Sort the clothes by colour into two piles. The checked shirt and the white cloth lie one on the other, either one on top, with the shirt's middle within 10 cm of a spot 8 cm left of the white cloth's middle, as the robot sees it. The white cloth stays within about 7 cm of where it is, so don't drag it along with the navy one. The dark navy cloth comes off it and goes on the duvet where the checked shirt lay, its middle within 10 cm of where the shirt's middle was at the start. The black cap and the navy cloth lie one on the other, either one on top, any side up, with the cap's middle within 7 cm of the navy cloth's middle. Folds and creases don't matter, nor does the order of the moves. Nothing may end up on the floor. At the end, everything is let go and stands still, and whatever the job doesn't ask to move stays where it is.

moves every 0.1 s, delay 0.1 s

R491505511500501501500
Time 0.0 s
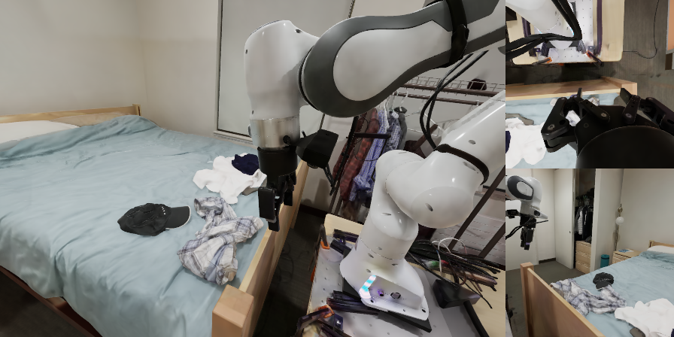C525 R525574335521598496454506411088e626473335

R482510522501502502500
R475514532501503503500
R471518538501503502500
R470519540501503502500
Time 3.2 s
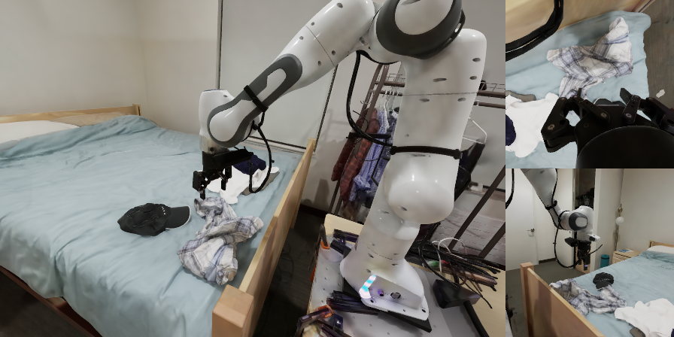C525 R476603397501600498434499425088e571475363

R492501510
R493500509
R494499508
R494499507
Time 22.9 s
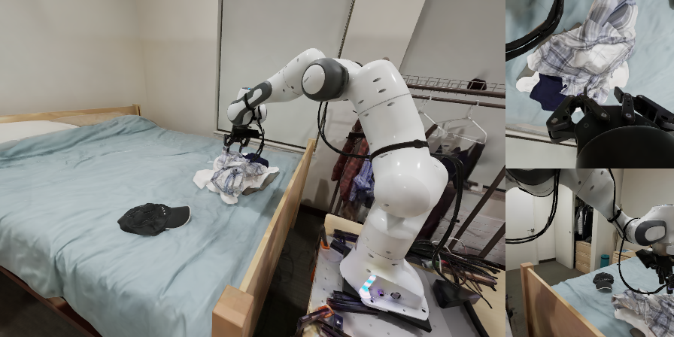C525 R488592506484596524406492466066e563497398

R541490522509499500500
R539505529510499501500
R536510533511498501500
R534510534511498500500
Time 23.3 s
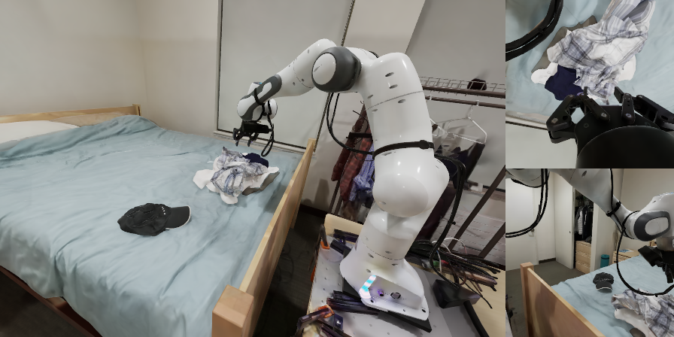C525 R499592513482593532406494466066e567493396

R533508536511498500500
R531508537511498500500
R530509539511498501500
R529511541511498501500
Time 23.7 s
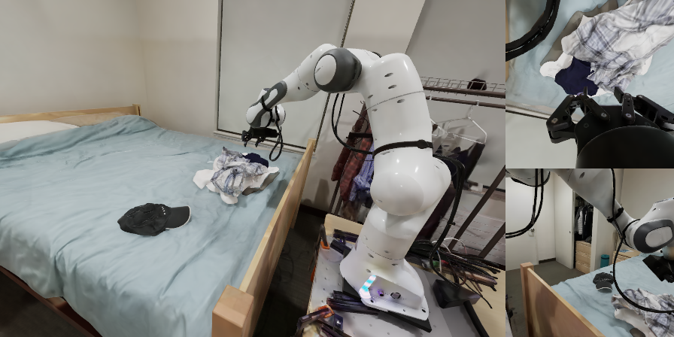C525 R511593522482589541406497465066e570493399

R529512542511498501500
R525512539510498501500
R515510531508497501500
R509508527507497502500
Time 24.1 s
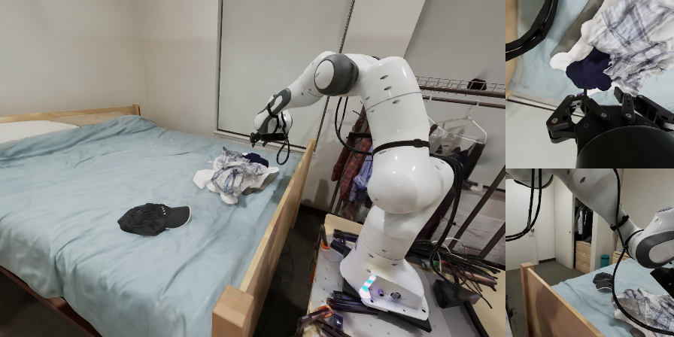C525 R522596532482585550406500465066e572496403

R506506524506497502500
R505506523505498502500
R505505522505498502500
R502505521504498502500
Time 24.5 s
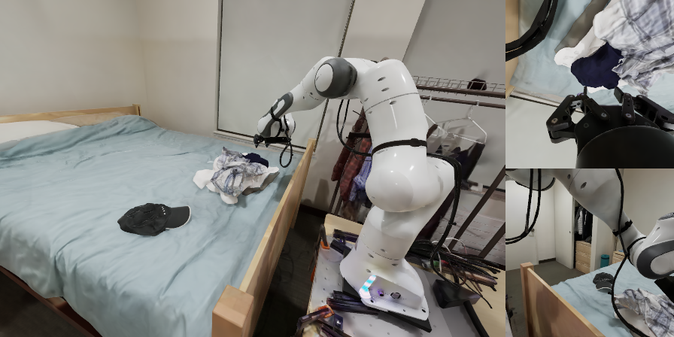C525 R526597536481582553406501465066e574497405

R500505520504498501500
R499504519504498501500
R498503519504498501500
R498503519504498502500
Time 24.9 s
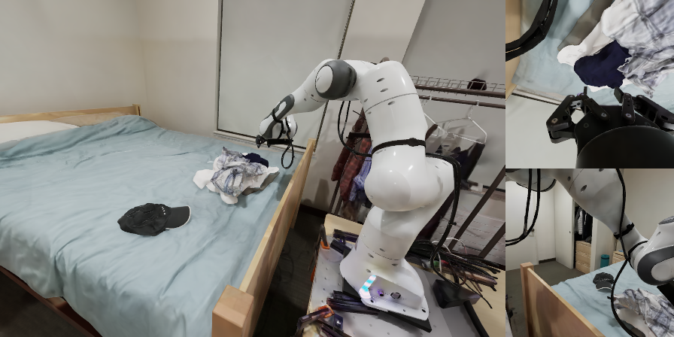C525 R529598539481581556407502464066e575498407

R498504519503498502500
R497503518503498501500
R495503516
R492502515
